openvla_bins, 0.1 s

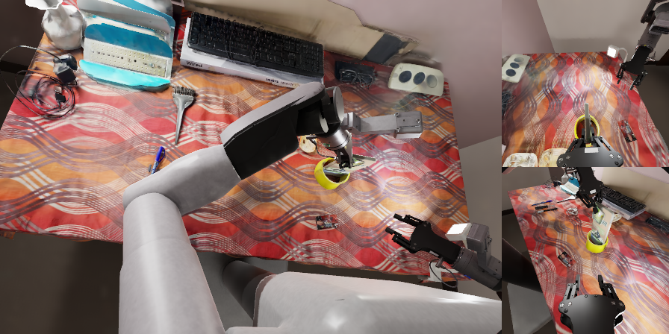R 384 154 672, -73 -40 56, 65 -67 36, 39. L 255 -23 648, 53 28 80, -9 96 -28, 9. Camera 695, 23 -27 -93

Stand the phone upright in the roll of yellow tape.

128 128 128 128 128 128 144 127 129 128 128 128 128 145
